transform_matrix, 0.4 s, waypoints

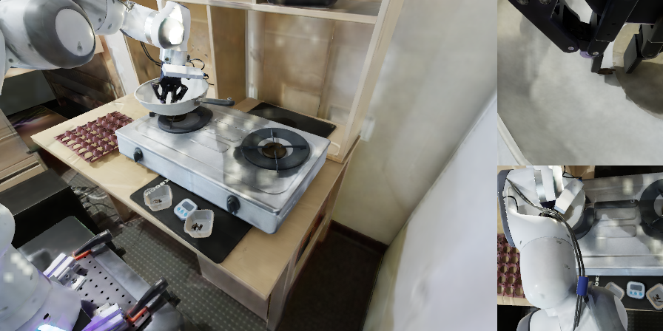R 636 306 163, -28 13 -95, 88 -35 -31, 28. Camera 101 -466 624, 61 44 -65, 58 -81 -1
matrix: 0.376 0.883 -0.279 0.636 0.926 -0.353 0.132 0.306 0.018 -0.308 -0.951 0.163; gripper: 0.028

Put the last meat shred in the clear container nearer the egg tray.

matrix: 0.412 0.868 -0.278 0.630 0.911 -0.396 0.114 0.308 -0.011 -0.300 -0.954 0.157; gripper: 0.027
